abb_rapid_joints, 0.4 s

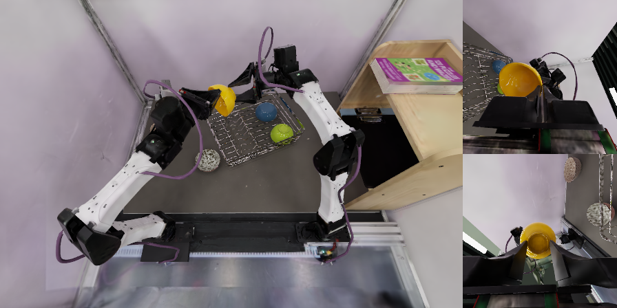R joints 21 121 127 -37 -58 73, 414 30 368, 12 96 -26, -20 -24 -95, 52. L joints -32 68 67 1 -11 -74, 356 85 421, 93 -36 0, -9 -25 96, 5. Camera -111 19 854, 49 3 -87, 0 -100 -4
T_ROB_R: MoveAbsJ [21.3,120.5,127.4,-37.1,-57.6,72.9], vmax, fine, tool0;
T_ROB_R: g_MoveTo 51.8;
T_ROB_L: MoveAbsJ [-32.2,67.8,66.7,1.5,-11.1,-73.7], vmax, fine, tool0;
T_ROB_L: g_MoveTo 4.9;

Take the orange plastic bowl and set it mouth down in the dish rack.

T_ROB_R: MoveAbsJ [21.3,120.5,127.4,-37.1,-57.9,73.0], vmax, fine, tool0;
T_ROB_R: g_MoveTo 34.0;
T_ROB_L: MoveAbsJ [-32.2,68.0,67.0,0.6,-11.0,-73.8], vmax, fine, tool0;
T_ROB_L: g_MoveTo 30.8;
